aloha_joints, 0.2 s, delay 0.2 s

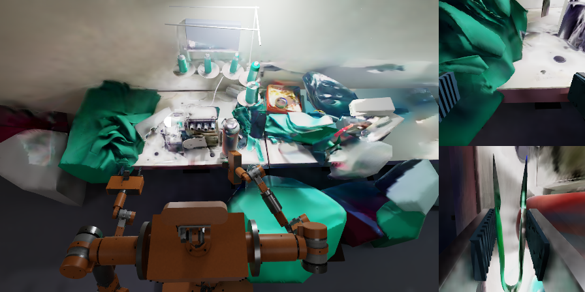R joints 121 -79 -121 -96 15 72 -61, 525 -128 37, 67 25 -70, 73 0 69, 24. L joints -64 -88 104 -129 22 39 -17, 458 389 78, 92 0 -39, -2 -100 -4, 88. Camera -120 -44 1336, 50 -3 -87, -2 -100 2
[-1.122, -1.529, 1.811, -2.253, 0.387, 0.672, -0.292, 1.00, 2.106, -1.387, -2.114, -1.672, 0.263, 1.255, -1.060, 0.27]

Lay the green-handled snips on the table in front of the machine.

[-1.122, -1.529, 1.811, -2.253, 0.387, 0.672, -0.292, 1.00, 2.178, -1.622, -2.104, -1.519, 0.110, 1.391, -0.893, 0.13]
